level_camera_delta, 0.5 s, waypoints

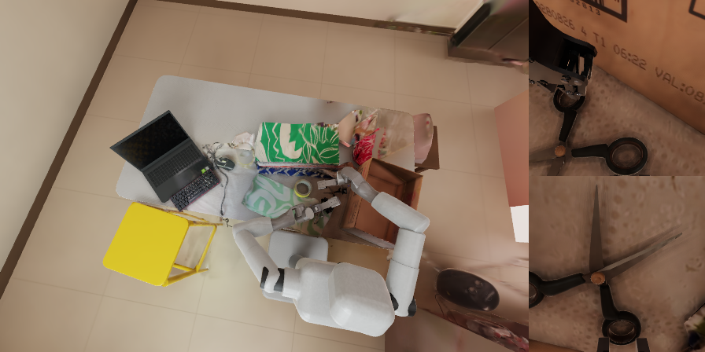R 465 1220 270, 28 96 -3, 0 3 100, 19. L 395 1225 184, 77 57 28, 34 0 -94, 15. Camera 1251, 0 96 28, 100 0 0

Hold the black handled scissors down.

R499509500500500500499 L505505500500500500499
